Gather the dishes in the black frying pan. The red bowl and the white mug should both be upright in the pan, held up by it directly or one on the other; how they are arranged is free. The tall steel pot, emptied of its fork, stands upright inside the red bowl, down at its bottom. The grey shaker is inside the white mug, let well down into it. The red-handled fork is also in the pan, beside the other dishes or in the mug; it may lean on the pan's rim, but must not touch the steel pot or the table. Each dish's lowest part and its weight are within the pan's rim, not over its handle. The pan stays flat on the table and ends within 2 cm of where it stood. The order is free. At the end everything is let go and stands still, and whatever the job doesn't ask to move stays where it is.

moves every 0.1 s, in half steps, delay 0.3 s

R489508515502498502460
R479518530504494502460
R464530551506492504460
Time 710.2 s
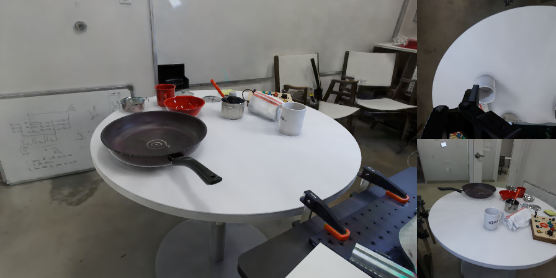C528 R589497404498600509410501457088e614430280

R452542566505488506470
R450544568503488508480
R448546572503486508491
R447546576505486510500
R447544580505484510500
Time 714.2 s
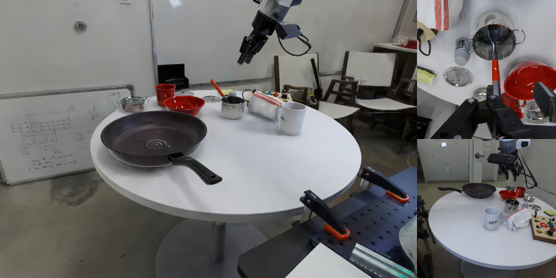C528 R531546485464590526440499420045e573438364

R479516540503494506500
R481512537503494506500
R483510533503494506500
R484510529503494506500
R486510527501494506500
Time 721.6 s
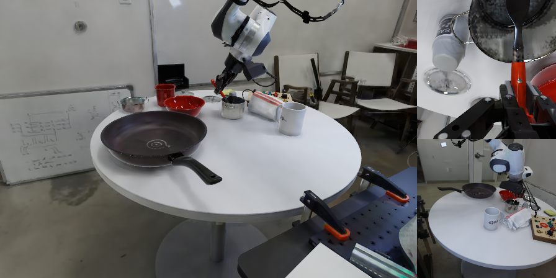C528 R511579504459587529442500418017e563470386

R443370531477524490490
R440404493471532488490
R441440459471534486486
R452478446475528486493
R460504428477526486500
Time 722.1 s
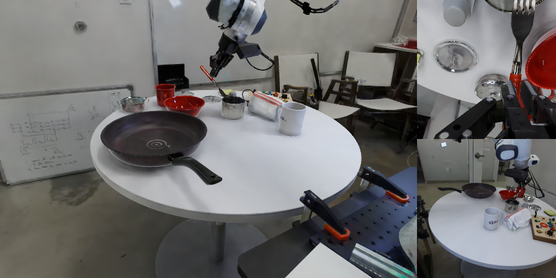C528 R505561510464589527436497423010e559469384

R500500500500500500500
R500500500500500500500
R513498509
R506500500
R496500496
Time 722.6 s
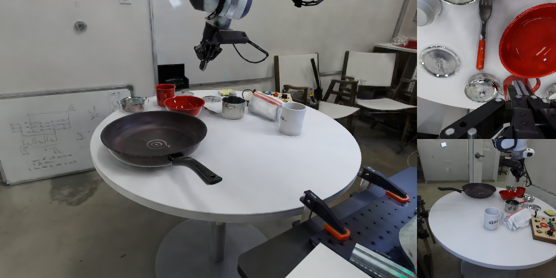C528 R496556503472593523426494433000e553468380

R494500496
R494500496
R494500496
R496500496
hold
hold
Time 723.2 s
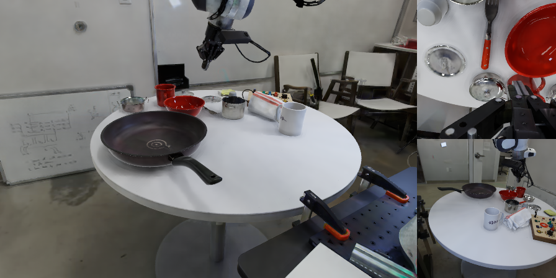C528 R497556505472593523426494433000e554468380

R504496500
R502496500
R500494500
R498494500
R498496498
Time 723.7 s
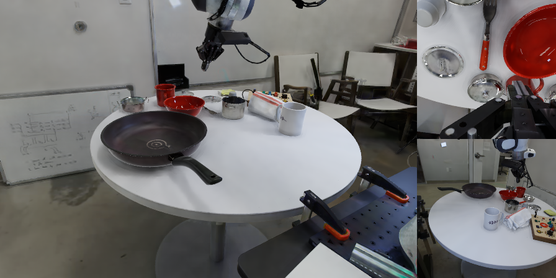C528 R497557504471593523426494433000e554468380

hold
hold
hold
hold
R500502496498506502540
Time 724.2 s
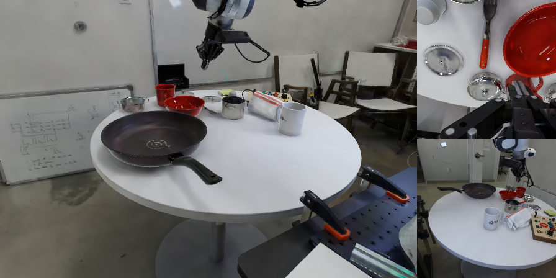C528 R497556504471593523426494433000e555468380

R500502494496510504540
R501510488491522507540
R502516480487534511530
R502526472483544515520
R501532464481552516510
R499534460478556518500
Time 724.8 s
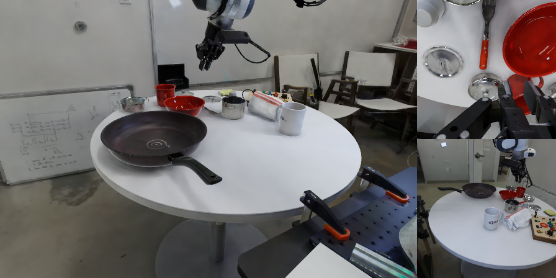C528 R497556504471593523425493434022e555468380

R498534458480558518500
R500534458480560518500
R502536458483560517500
R505536458483562517500
R507534458483562517500
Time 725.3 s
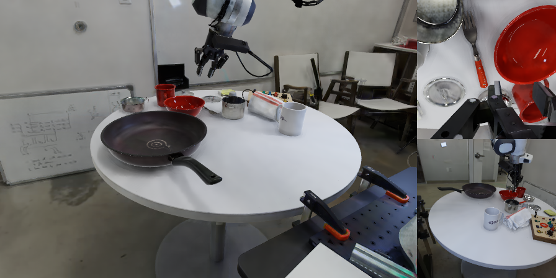C528 R497562499469593518412480457042e554467380

R509534459481562516500
R511534459481562516500
R511532461483560517500
R511530465485556515500
R511522469487548513500
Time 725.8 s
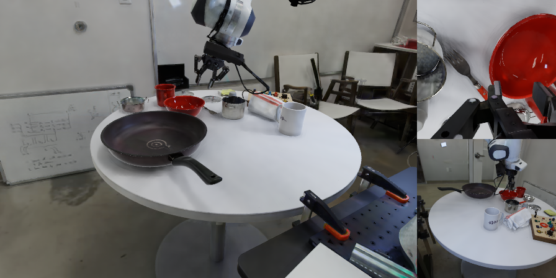C528 R496570492466593517406467494042e552465377

R508518473489542511500
R510512479491538509500
R510510481493534507500
R509510483493532507500
R509506487496526506500
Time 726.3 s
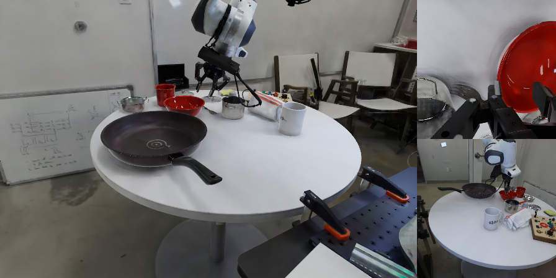C528 R497576487464592516411461521042e551464376

R509506487496526506500
R509506487496528506500
R509504489498526506500
R509502491500520504500
R508498495500516502500
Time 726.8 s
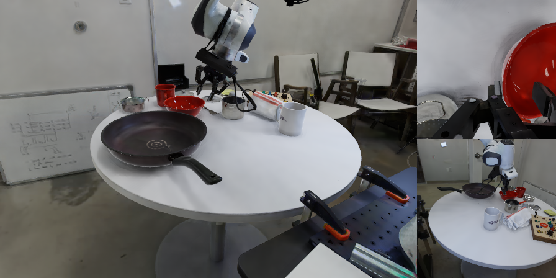C528 R497578485463591516415459533042e551464375

R508496497502514502500
R508496499502514502500
R508496499502512502500
R508498497500510500500
R506498497500506500500
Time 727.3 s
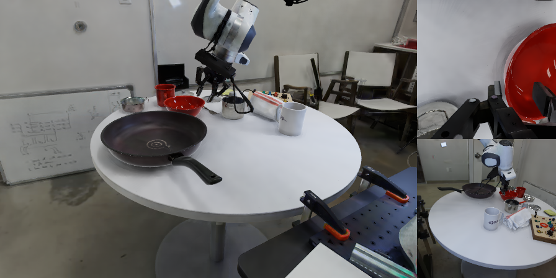C528 R497579484462591516417459537042e551464375

R506498499
R504498500
hold
hold
hold
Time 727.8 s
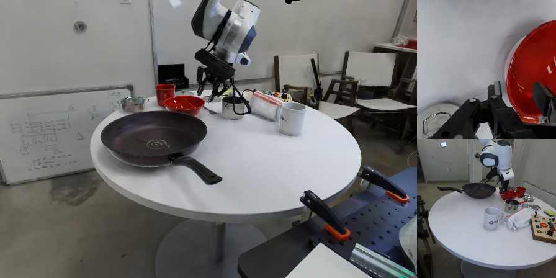C528 R498579483462591519420458542042e550462374

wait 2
R493520507
R489540513500500500500
R481560516
R474576522
R468578527
R467574531
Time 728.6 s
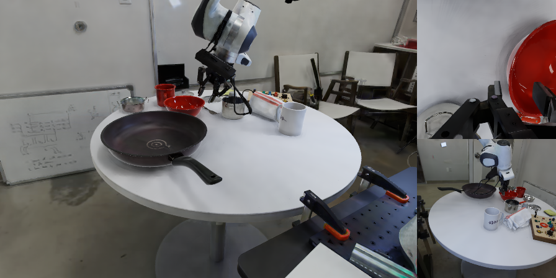C528 R498579483463591519420458542042e550462374

R473554532504502502460
R479534530504502502460
R486518529504502504460
R488510525502502504471
R490508523502500504481
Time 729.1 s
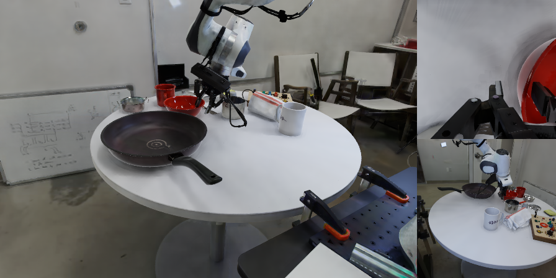C528 R495590483464592518419460542040e547470376

R492512519500500504491
R495514516
R495512512
R498512506
R498512498
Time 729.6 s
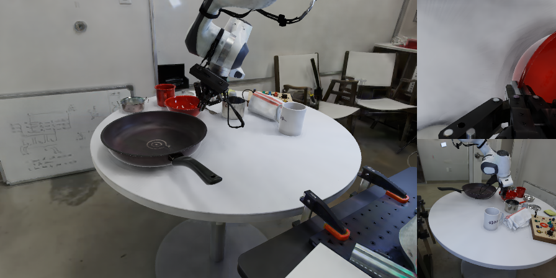C528 R494591485463591520420458542004e547473377

R499510494
R501510490
R501510490
R503508488
R505506486
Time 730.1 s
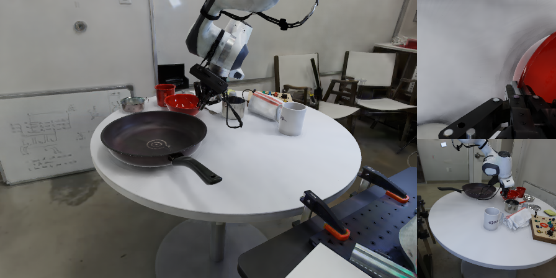C528 R493591488462590521420457542004e548474378

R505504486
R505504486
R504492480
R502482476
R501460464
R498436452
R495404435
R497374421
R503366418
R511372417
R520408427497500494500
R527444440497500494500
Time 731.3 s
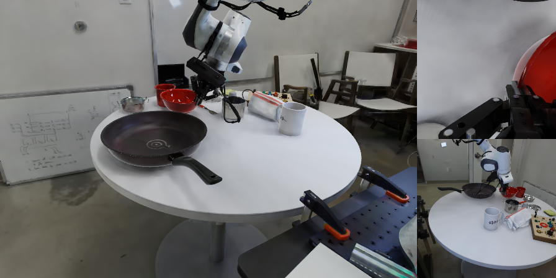C528 R490583484461590521420456542002e548468375

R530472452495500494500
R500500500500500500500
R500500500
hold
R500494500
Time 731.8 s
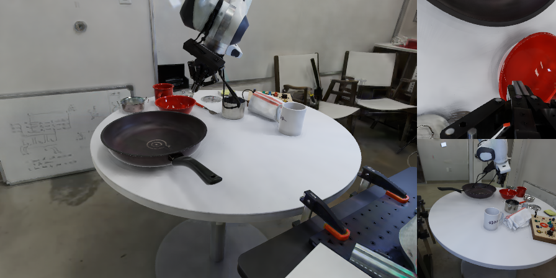C528 R489571478461590521421456541000e549458369

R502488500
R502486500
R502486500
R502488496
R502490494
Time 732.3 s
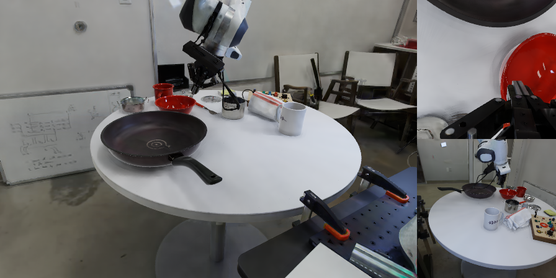C528 R488572478461590521420456541000e549459370

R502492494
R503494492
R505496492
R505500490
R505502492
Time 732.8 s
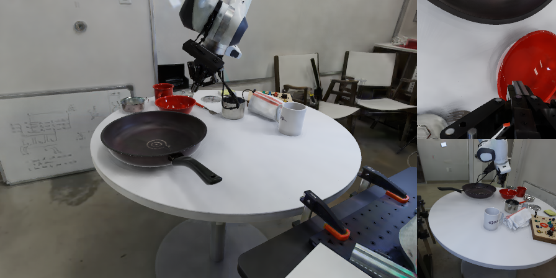C528 R488571479461589522421455541000e549458370

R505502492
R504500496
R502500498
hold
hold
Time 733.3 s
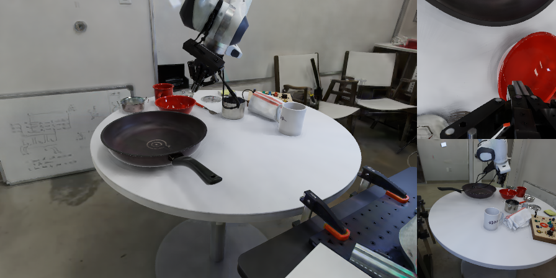C528 R488570478460589521421455541000e549458369

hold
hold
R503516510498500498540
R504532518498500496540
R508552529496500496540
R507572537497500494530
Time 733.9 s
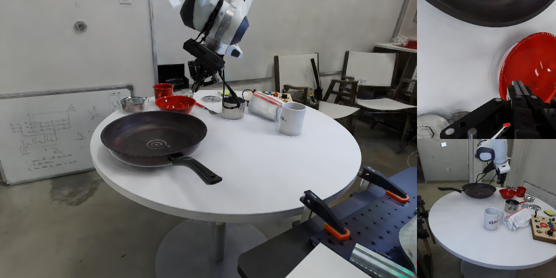C528 R488570478460589521421455542000e549457369

R498582542496498496520
R487582541496498496510
R481564537
R475556532
R474546526
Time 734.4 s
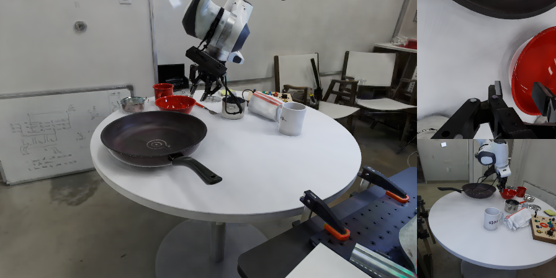C528 R491576480462590520420457543041e549461371

R474542524
R476540522
R480532520
R482532519
R483530517
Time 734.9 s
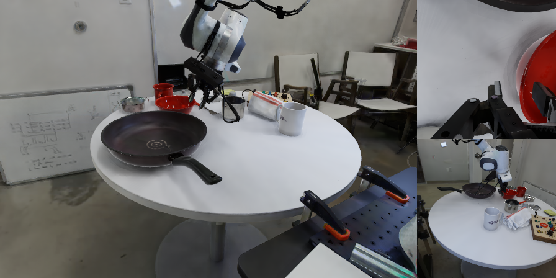C528 R489585482463591520419458542042e547468375

R483532517
R483534517
R483532517
R485528517
R487522515
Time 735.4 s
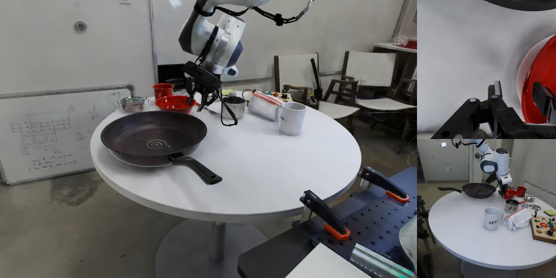C528 R488588483463591520419458541042e546472376

R489518515
R489516513
R489516513
R491514509
R491510509
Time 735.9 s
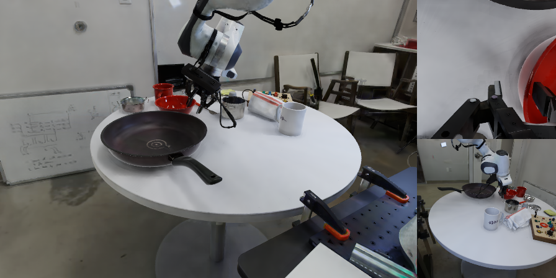C528 R487590484463591520419458541042e546474377

R493502507
R496496504
R498494502
R500494498
R502496496
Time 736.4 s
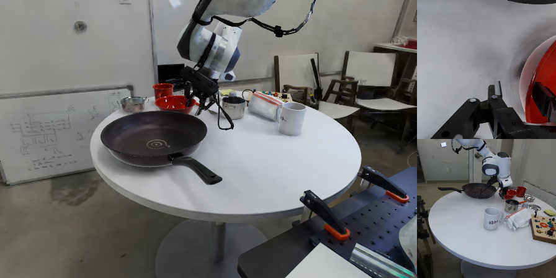C528 R486593485463591519419459542042e546478378

R504498496
R504500496
R504498496
R504498496
R504500496
R504500496
R502500494
R502500494
R502500494
R502498496
R500498496
R500496498
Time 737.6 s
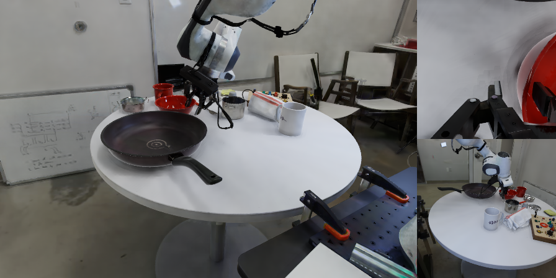C528 R486592486463591519419459542042e546478378

R500496498
R500496498500500500460
R500496498500500500460
R498498498500500500460
R498498498500500500471
R498500498500500500481
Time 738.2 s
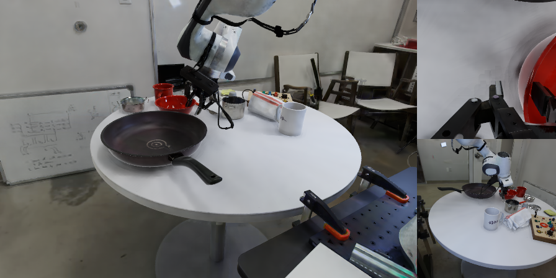C528 R486592486463591519419459543034e546478378

R500502498500500500492
hold
hold
hold
hold
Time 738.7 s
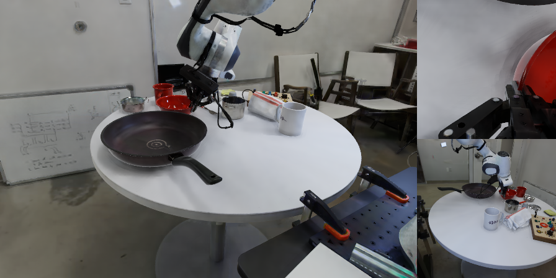C528 R486592485463591519419459542004e546477378

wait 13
R503488490
R504474480
R503442466
R498410454
R494382449
R494368447
R499394462
R504428476
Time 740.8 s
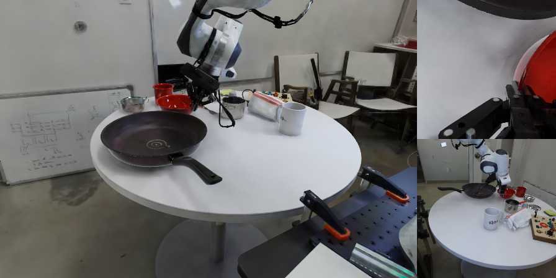C528 R486588481464591518419460543004e546471375

R507460489
R506478500
R501484506
R495482510
R493482507
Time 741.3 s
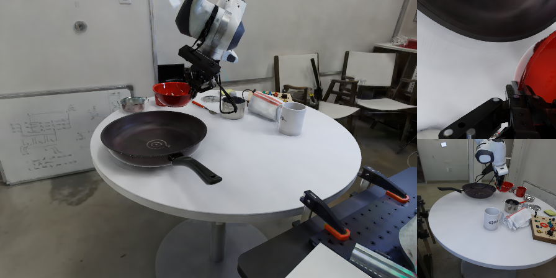C528 R486575474463591518419459542004e547459369

R491486507
R494492505
R496498504
R498502504
R500504504
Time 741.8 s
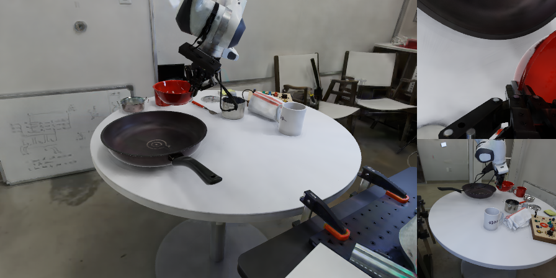C528 R486573475463591519419459543004e548458369

R500504504
R500504504
R500504504
R500504504
R500504504
R500504504
R500504504
R498502504
R498502504
R498500504
R498500504
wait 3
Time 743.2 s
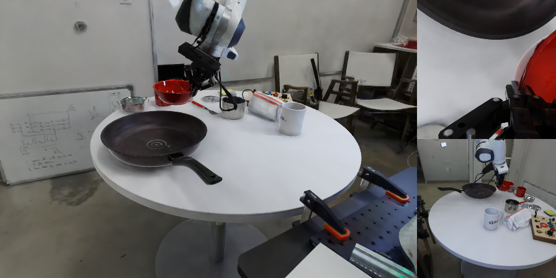C528 R486573475463591519419459543004e548458369

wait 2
R496494480500494500497
R489490459500486500497
R480482432500476500497
R476474406500468500497
R477468392500466500497
R480462382500464500497
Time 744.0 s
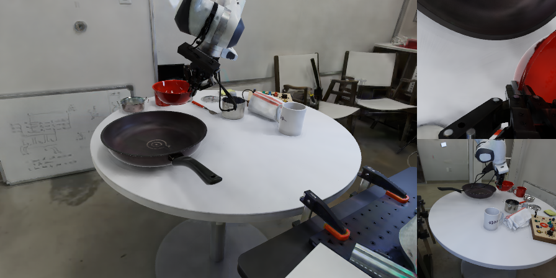C528 R485573474463591518419459541004e548458368

R482458376500462500497
R485458372498462500497
R495466395498468500497
R495468393498468500497
R493470389498466500497
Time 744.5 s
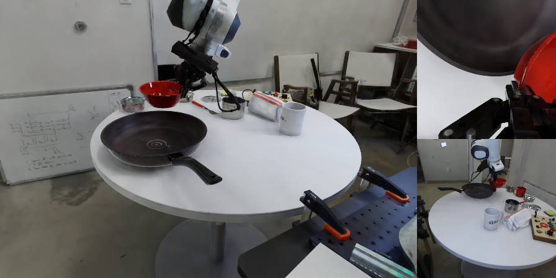C528 R478570461460591512413458525004e549452364

R490468379498462500497
R493472395496468500497
R491476393496466500497
R489484389496460500497
R489490391498460500497
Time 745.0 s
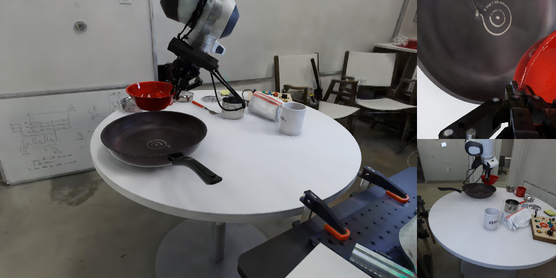C528 R473567448458591506410458510004e551447360

R489516397498456500497
R488538405498454498497
R496538425498460498497
R500558448498464500497
R501574466498466500497
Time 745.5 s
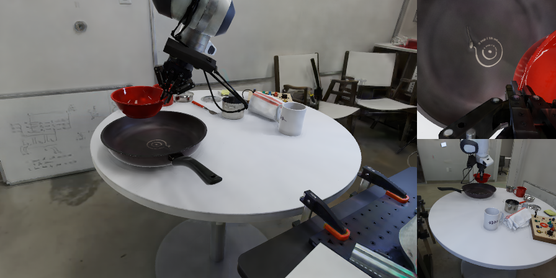C528 R467566433458591496410458490004e552444357

R502572476496472500497
R497572484496476502497
R491562487496480504497
R487552487496484504497
R487544487498486504497
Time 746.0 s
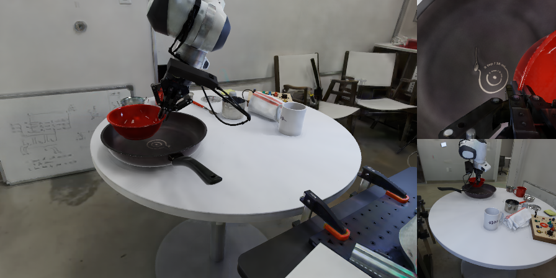C528 R467578425461592489413460473004e549447359

R487532487498488504497
R489526487498492504497
R491520489498494504497
R493518489498496506497
R493518489498496506497
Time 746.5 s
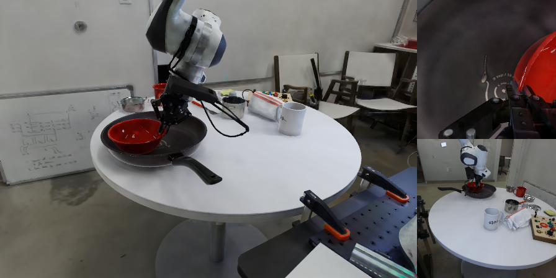C528 R466588424463592486414460467004e547453363

R493518489500496506497
R493518489
R493514491
R495514490
R495512490
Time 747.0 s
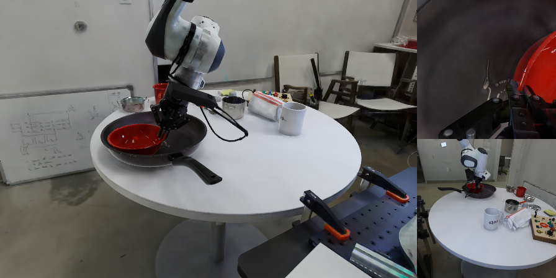C528 R466591423463592485415460466004e546456364

R495512490
R497512490
R497512490
R499512490
R501512490
R503512492
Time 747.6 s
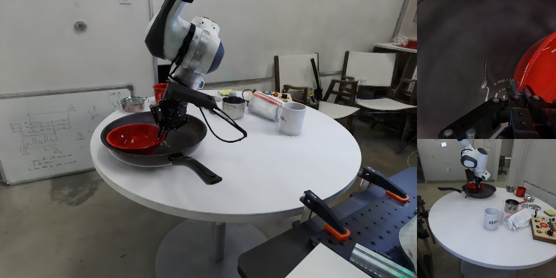C528 R465591423462591485416459466004e546456365

R503512492
R503512492
R503510492498500498522
R505510492498500498522
R512492495498500498521
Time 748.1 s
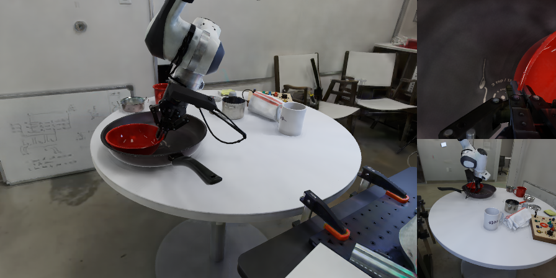C528 R465591423460590485416457465004e546456365

R518466503500500498511
R534426521504500496500
R551394534506500495500
R568390548507500491513
R580398549507502487513
